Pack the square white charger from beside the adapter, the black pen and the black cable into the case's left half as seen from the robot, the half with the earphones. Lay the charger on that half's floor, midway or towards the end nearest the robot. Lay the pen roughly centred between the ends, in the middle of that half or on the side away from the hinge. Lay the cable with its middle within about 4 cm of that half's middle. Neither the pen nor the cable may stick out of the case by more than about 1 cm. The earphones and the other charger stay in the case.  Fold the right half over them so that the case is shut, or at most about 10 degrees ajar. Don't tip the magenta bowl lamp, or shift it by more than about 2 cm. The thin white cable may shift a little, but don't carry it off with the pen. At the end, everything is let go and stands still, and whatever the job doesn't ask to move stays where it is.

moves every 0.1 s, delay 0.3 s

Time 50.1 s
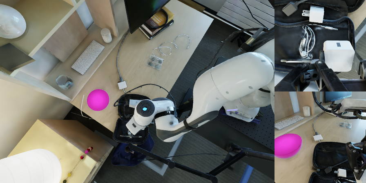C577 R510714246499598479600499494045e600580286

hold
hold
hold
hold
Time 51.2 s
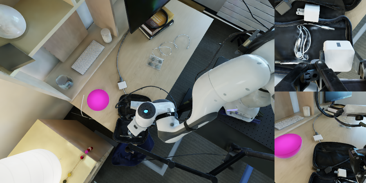C577 R513720243501598479600498495045e599582286

R486528495
R487525495
R487523495
R488521495
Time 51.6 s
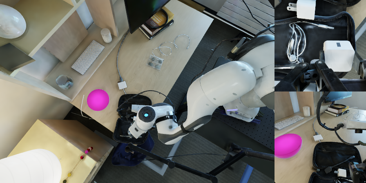C577 R513727241501598479600498495045e595586285

R488520496
R489519496
R489519496
R489516497
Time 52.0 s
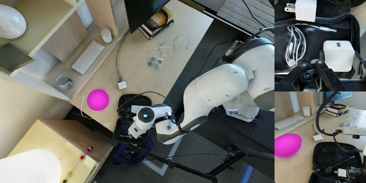C577 R513731240501598478600498495045e593589284

R489514497
R489512497
R490510498
R490510498
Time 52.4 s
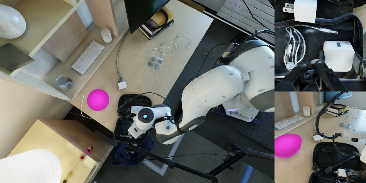C577 R513733240501598478600498495045e592590284

R490510498
R492509498501501502514
R494507498501501501509
R497504499500500500509
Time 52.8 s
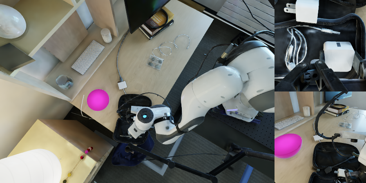C577 R511734240500598479600499494045e592591283

hold
hold
R502499502
R503499501
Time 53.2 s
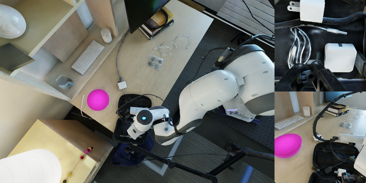C577 R510736239499598479600500494054e590593282

R503499501
R503499501
R503499501
R503499501
R503499501
R503499501
R503499500
R502499499
R502498499
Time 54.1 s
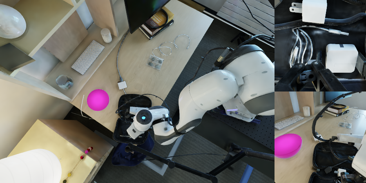C577 R509736239499598479600500493054e590594282

R502498499
hold
hold
hold
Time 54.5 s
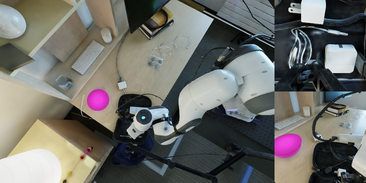C577 R510736239499598479600499494054e590593282

hold
R500486503
R500474506
R501463510
R502458514
R503463518501508499500
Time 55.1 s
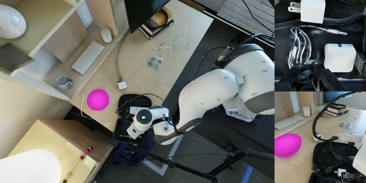C577 R510734239499598479600499494054e592592283

R504471520502515498500
R505480522502521497500
R505486523502525496500
R504489524502527495500
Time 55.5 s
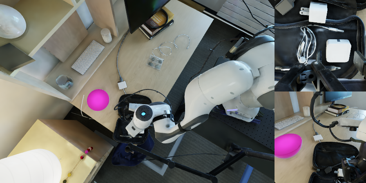C577 R509723244499598480600500491054e596585285

R502490525502528495500
R501490523502528496500
R500491521503528496500
R500492518503528497495
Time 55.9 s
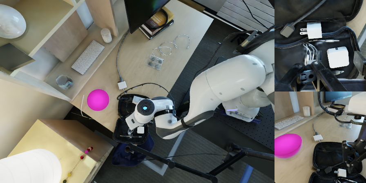C577 R510719253498599483595496468054e599581286

R500493517504528498495
R500495515504528499491
R500496514504528499495
R499497508503521500500
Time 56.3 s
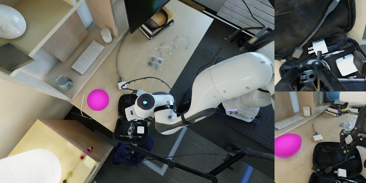C577 R510718261498599487583495445049e601579285

R498498507502520500495
R497499507502519500495
R497499507503519500495
R497499504502514501500
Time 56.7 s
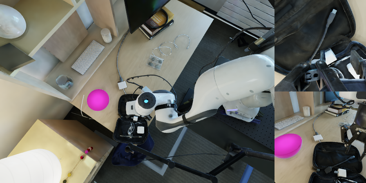C577 R510717266497600492570496429044e602578282

R497498503502513501495
R497498503502514501495
R496498505502515501500
R497499505502515501500
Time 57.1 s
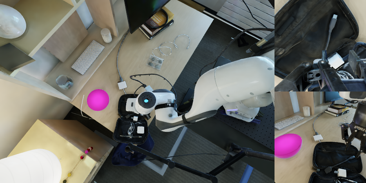C577 R510718268497600495560498420038e602578281

R497498502502511501500
R497498499501508501500
R497498497501505501500
R497498497500504501500
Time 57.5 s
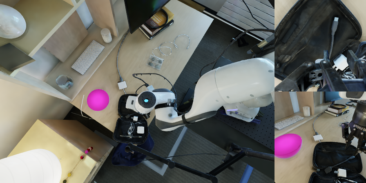C577 R510718271497600497550499414033e602578280

R497498497500504501500
R497498497500504501500
R497498497500503501500
R497499496
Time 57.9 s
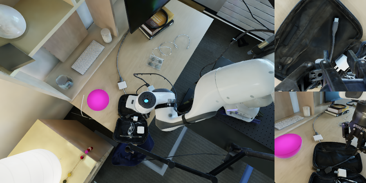C577 R510718271497600498549500413033e602578279

R497499498
R498500499
R498501501
R498501501
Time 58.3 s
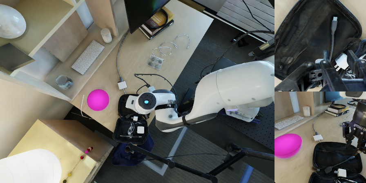C577 R510717270496600498546500411033e602578278

R498501500
R498501500
R498501500
hold
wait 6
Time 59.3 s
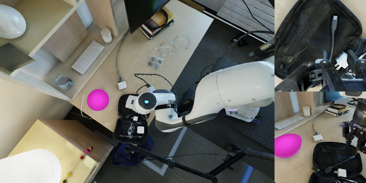C577 R510717270496600498546500411033e602578278

hold
R499516499
R499529499
R499538498
R498533498
R496529498
R495523498
R495519498
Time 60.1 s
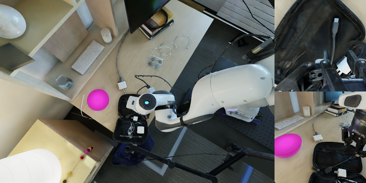C577 R510725270496600498546500411033e599581277

R495517498
R496514498
R496512498
R496511498
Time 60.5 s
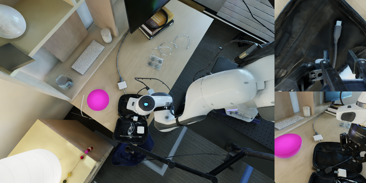C577 R510732270496600498546501411033e596586277

R497511498
R497511498
R497509498
R497506498
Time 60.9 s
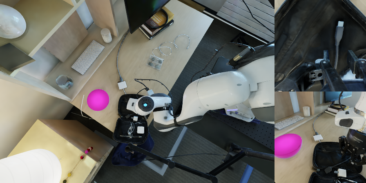C577 R510735270496600498546501411033e594588277

R497503498
R497501499
R498501499
hold
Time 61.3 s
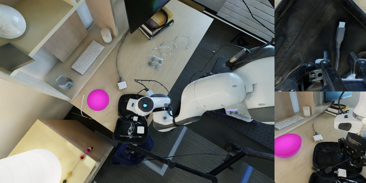C577 R509737270496600499546501411033e593590277

hold
R500501499500500500467
R500500499500500500467
R500500499500499500470
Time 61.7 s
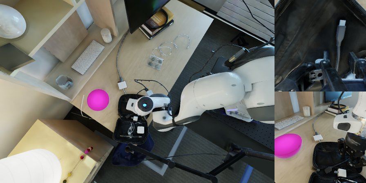C577 R509737270495600498546500411033e593590277

R500500500500500500479
R500500500500500500488
R500500501500500500495
R500500501500500500495
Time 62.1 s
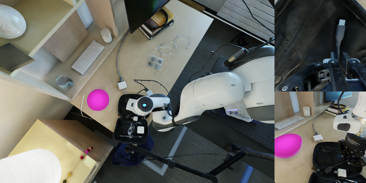C577 R509737270495600498546500411005e593590277

R500500501500500500495
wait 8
R500480499
R500461499501502500495
R496452485501504500495
R495449472501506499495
R494462460501508498495
R493478453501508497495
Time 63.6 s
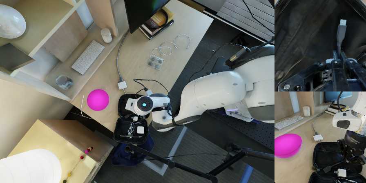C577 R506732269494600497546500411005e594588277

R494491459502507497495
R492501462502508497495
R489506466502508498495
R488509469502508498495
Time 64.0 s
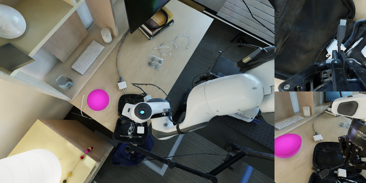C577 R503723256493600496541499409005e597585273

R491508479502507498495
R494512488503505498495
R496515495503504498495
R498516499503503498495
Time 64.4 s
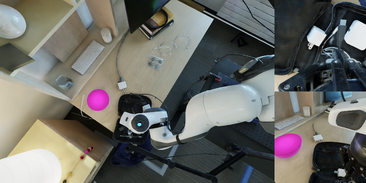C577 R500724245494600496536499407005e595588268

R499516499502503498495
R499513498502502499495
R498511498502502499495
R498509497502502499495
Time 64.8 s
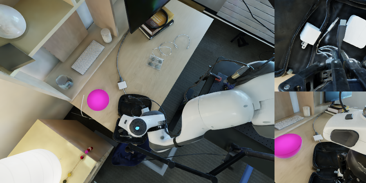C577 R499729244494600497535499406005e593592267

R498508497502502500495
R498508497502502500495
R498506497502502500495
R498504497502502500495
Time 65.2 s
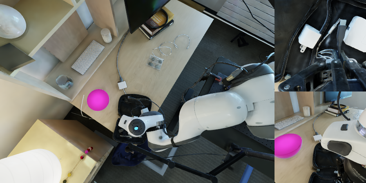C577 R499733244495600497535499406005e592595266

R498501497502503500495
R499500497502503500495
R500499498
R501500498
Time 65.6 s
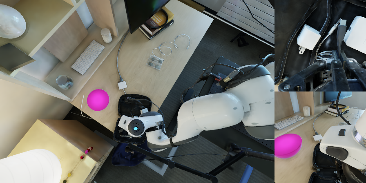C577 R499734244496600497535499406005e591596266

hold
hold
hold
R500499502
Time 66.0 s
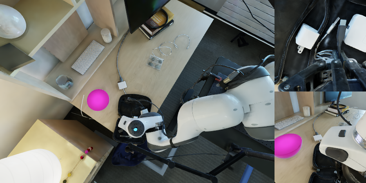C577 R499734243495600498533499406005e591597265

R501499502
hold
hold
hold
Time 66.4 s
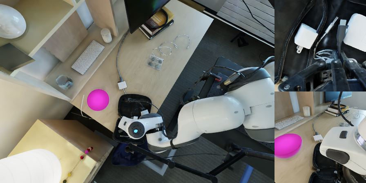C577 R498734243495600498533500405005e591597264

hold
R500500500500499500514
R500500500500499500513
R500500500500499500512
